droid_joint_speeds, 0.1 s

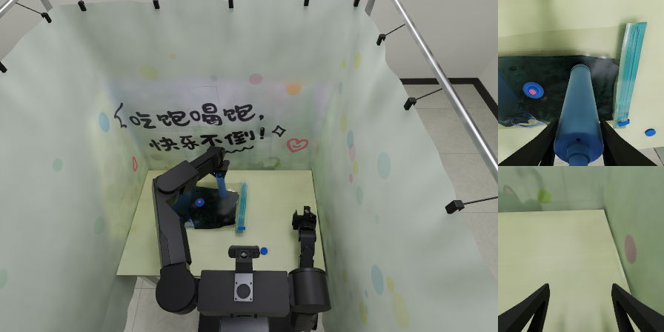R joints 5 3 -10 -116 -7 4 49, 413 -265 123, 89 -5 -45, -5 -100 0, 60. L joints 92 -17 -112 57 114 27 -77, 581 144 194, -11 -1 -99, -15 -99 3, 40. Camera -154 -36 1358, 56 2 -83, 1 -100 -2

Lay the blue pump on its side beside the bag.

[0.00, 0.00, 0.00, 0.00, 0.00, 0.00, 0.00, 0.40, 0.08, -0.04, 0.03, 0.11, 0.01, 0.03, -0.03, 1.00]
